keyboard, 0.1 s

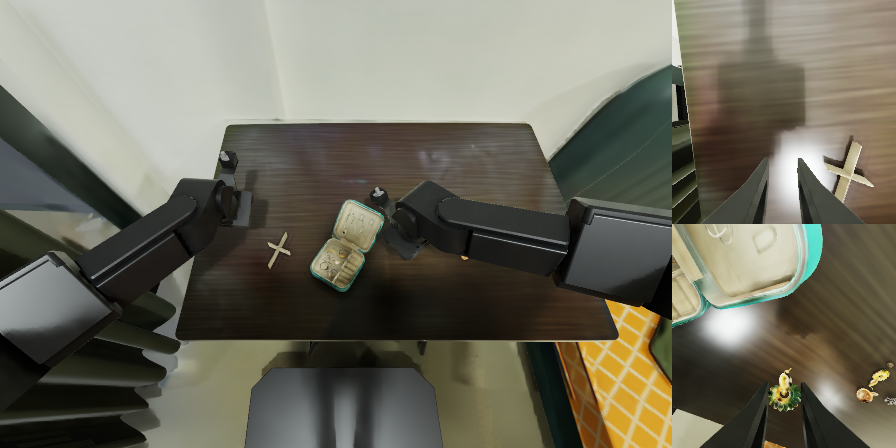R 146 558 263, 7 100 5, 77 -9 63, 24. L -208 549 337, 2 93 37, 100 0 -8, 21. Base. Camera 637, 0 87 50, 100 0 0

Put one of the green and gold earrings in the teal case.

R> a17 s8 q2 j1 x5
